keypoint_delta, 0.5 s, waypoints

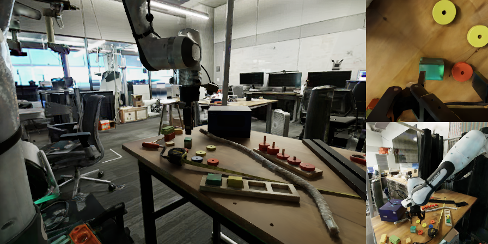R 22 185 700, 1 100 2, -15 3 -99, 60. Camera 259, 0 21 98, 100 2 0

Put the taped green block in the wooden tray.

R496510526495502490499498498
